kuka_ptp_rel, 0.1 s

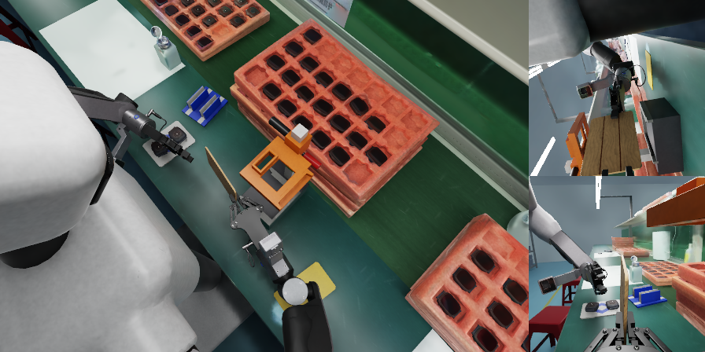R joints 8 54 -67 -98 43 -43 34, 222 5 145, 14 98 14, 99 -13 -7, 4. L joints 29 65 23 -92 92 -27 70, 200 173 140, 23 -97 6, 17 -2 -99, 21. Camera 142 -195 851, 23 26 -94, 75 -66 0

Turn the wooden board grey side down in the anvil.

R: PTP_REL {A1 -0.51, A2 0.20, A3 -0.90, A4 -0.39, A5 5.98, A6 2.22, A7 2.34}
R: GRIP(0.0)
L: PTP_REL {A1 0.06, A2 0.28, A3 -0.25, A4 -0.43, A5 0.72, A6 1.06, A7 -0.05}
L: GRIP(21.9)
